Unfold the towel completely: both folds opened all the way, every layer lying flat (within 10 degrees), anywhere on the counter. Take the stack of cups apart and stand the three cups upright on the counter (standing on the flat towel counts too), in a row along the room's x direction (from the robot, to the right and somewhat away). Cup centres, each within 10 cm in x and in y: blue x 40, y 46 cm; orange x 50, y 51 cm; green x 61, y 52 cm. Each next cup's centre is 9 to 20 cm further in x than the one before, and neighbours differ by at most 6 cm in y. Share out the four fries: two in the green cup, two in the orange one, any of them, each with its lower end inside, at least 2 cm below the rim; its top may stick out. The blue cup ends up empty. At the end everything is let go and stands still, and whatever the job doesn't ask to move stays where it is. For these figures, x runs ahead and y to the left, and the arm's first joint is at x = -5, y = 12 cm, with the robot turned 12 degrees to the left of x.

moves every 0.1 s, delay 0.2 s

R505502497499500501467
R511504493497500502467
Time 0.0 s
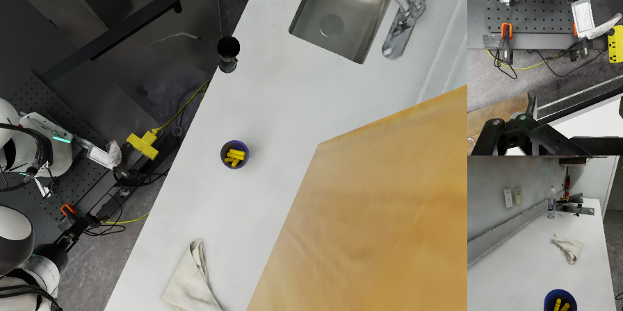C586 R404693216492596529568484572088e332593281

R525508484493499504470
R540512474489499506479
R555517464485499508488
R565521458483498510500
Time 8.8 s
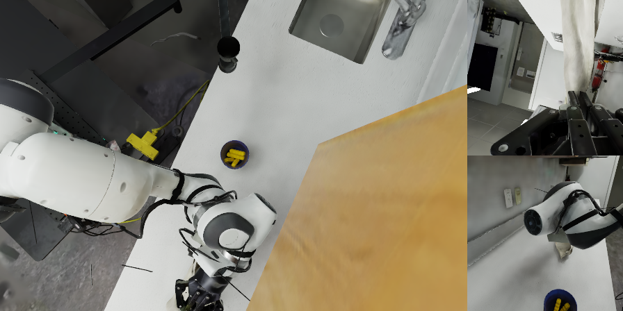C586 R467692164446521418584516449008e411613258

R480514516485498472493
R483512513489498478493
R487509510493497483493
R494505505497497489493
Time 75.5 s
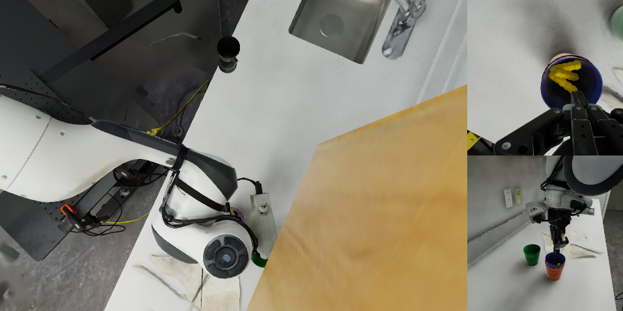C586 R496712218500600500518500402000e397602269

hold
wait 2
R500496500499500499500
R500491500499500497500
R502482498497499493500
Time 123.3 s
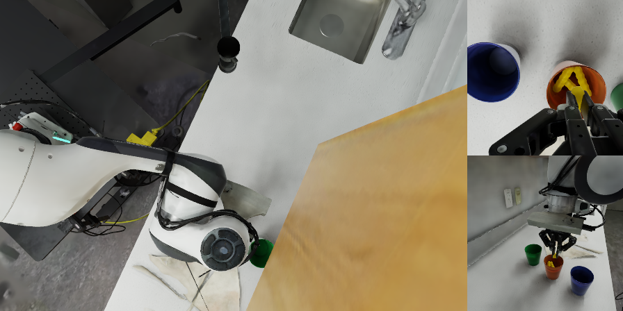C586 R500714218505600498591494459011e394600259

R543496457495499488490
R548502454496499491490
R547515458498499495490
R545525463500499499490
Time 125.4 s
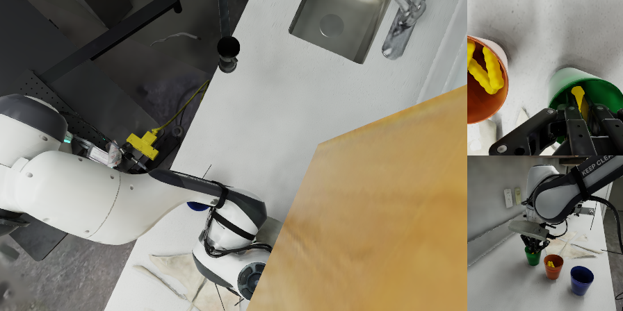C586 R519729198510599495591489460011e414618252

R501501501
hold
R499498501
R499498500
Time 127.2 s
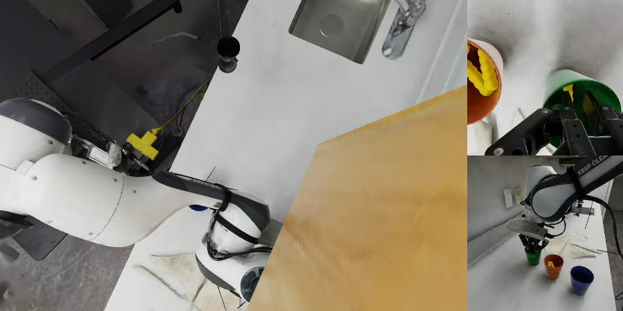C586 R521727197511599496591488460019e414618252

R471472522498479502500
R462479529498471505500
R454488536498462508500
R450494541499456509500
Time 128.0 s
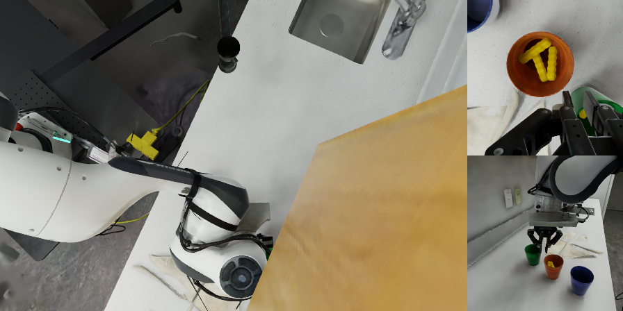C586 R505717212504600501599496516019e401606255

R481498511498485502500
R488499506498492501500
R492499502498495501500
R495499501498497501500
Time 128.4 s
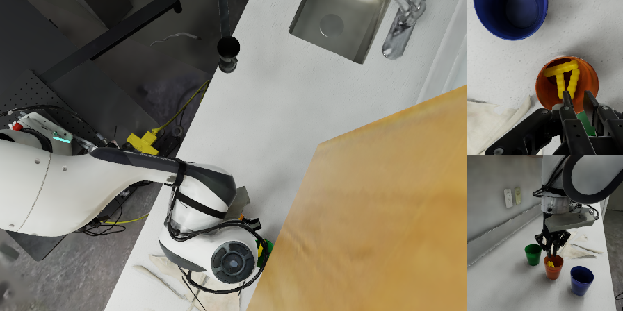C586 R500717217500600502594499534019e397603256

R496499500498498500500
R497499500
R497499501
R499499501
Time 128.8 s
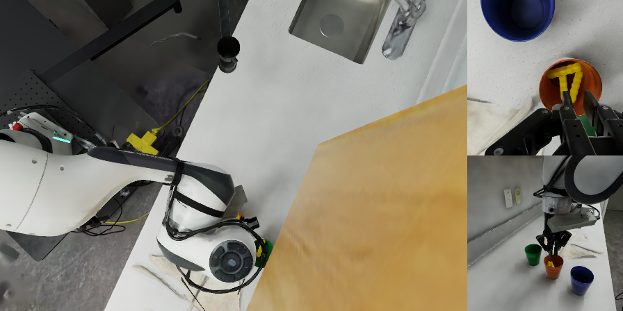C586 R499717217500600502593500536019e396602256

hold
hold
R502500499
R502501498
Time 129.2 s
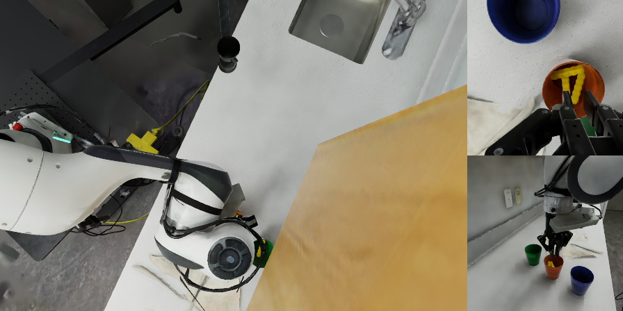C586 R498716217499600501593500537019e396602257

R502501498
R502501499
hold
hold
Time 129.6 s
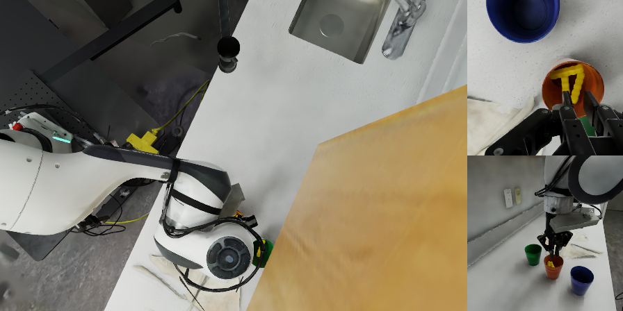C586 R498716217500600501593500537019e395601257

hold
hold
R501500499500500501540
R501500499500500501540
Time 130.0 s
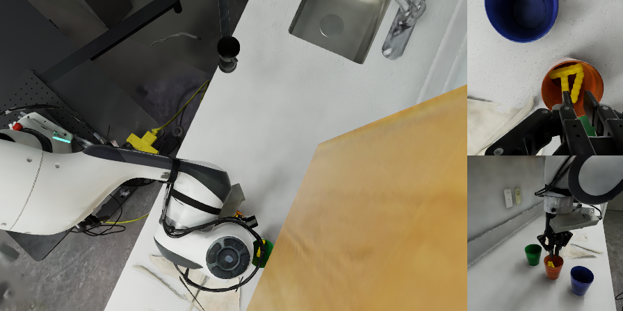C586 R498716217500600501593499536019e395601257

R501500499500500501540
R501500500500500501540
R501500500500500501540
R501500500500500501540
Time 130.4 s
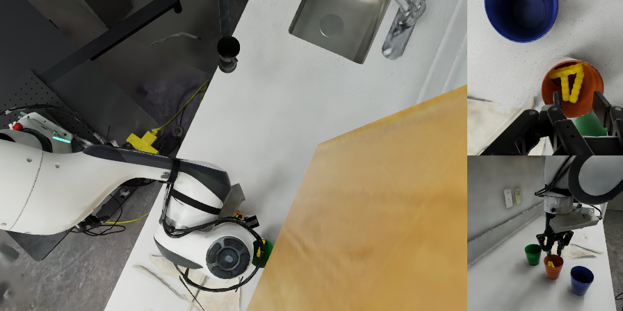C586 R498716217500600500593500536048e395601257

R501500500500500501532
R501500500500500500523
R501501500500500501515
R500501500500500501506
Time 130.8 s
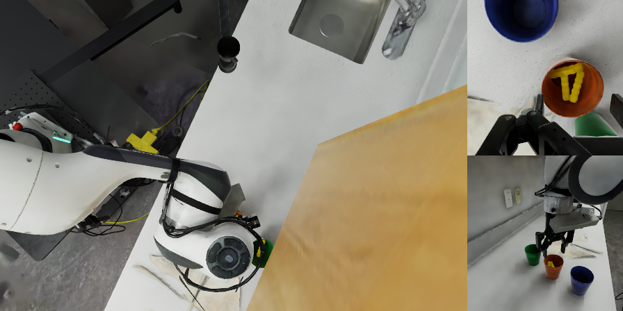C586 R498716217500600500593500536082e395601257

hold
hold
hold
hold
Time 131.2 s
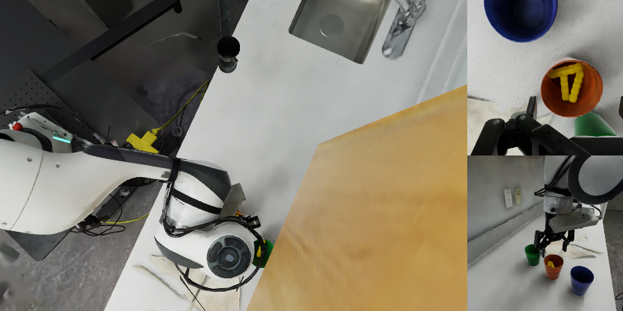C586 R498716217500600500593500536088e396602257

hold
hold
hold
hold
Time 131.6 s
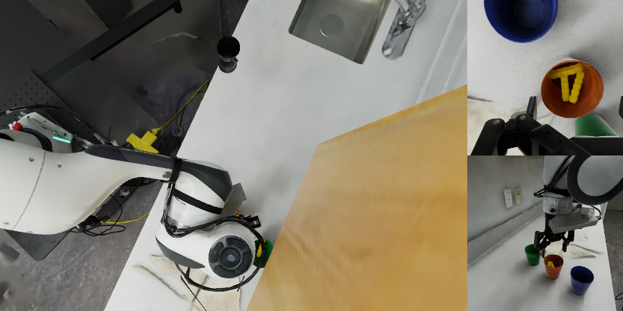C586 R498716217499600500593500536088e396602257

hold
R500501499
R500502499
R500506499
R500509499
R501513499
R502516499
R503518499
R504518499
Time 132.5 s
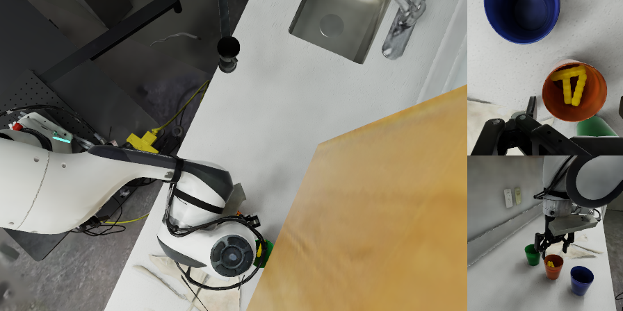C586 R498719217498600500593502536088e397603257

R505518499499500497500
R506518499500500497500
R505517500500500496500
R505516501500500496500
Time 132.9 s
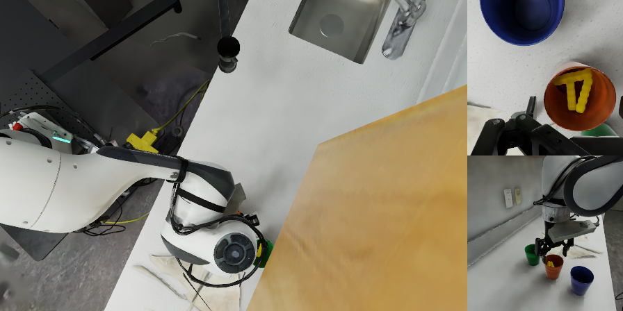C586 R497724217496600500593504536088e400604256

R505512501500500496500
R504509502501500496500
R503506503501500496500
R503504503501500496500
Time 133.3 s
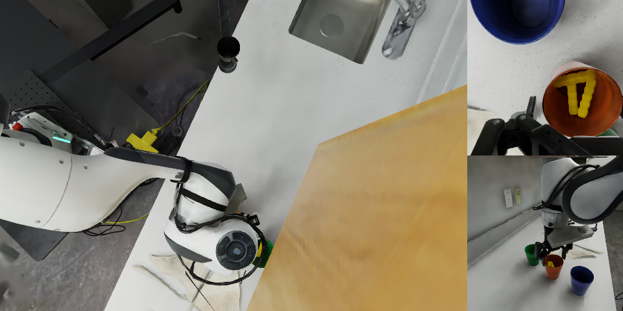C586 R498727216496600499593504536088e401605256

R504503503501500496500
R504503503501500496500
R504503503501500496500
R504503503501500496500
R502503504501500497500
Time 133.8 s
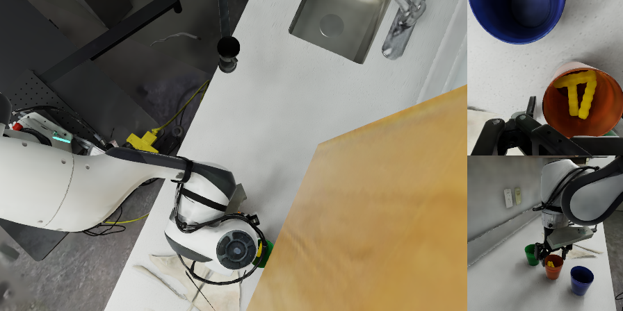C586 R498727216497600499593504536088e402606256

R500502503
R499501503
R499499502
R499498501
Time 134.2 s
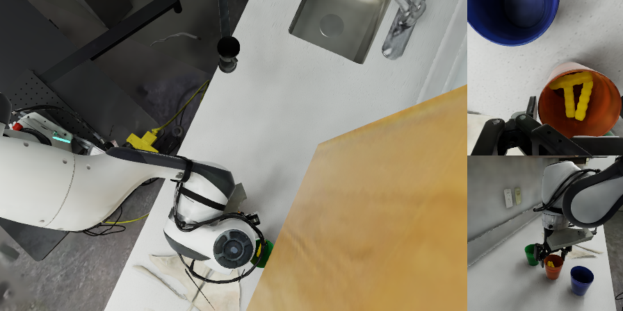C586 R499729217499600499594501535088e402606256

R499497501
R499497500
R499497500
R499497500
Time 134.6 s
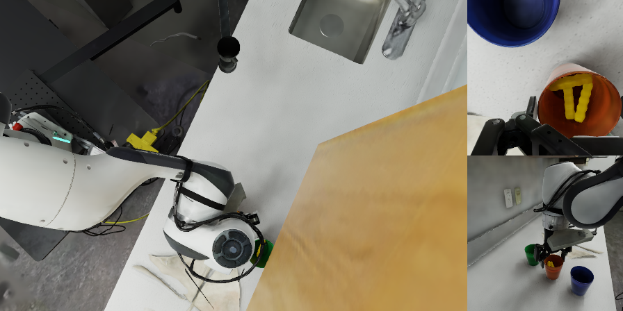C586 R499729217499600499593501536088e402606256

R499498500
R499498500
hold
hold
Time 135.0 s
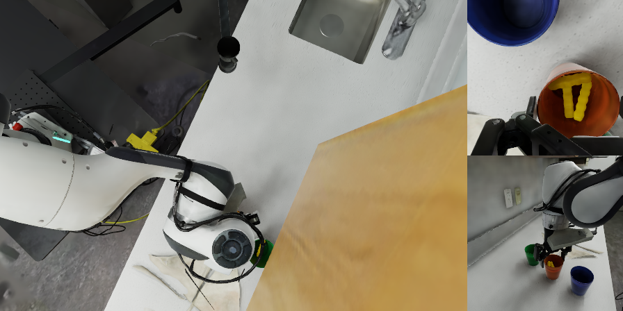C586 R499728217500600499593501536088e401605256

R498500500
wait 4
R499500500500500500460
R499500500500500500460
R499500500500500500460
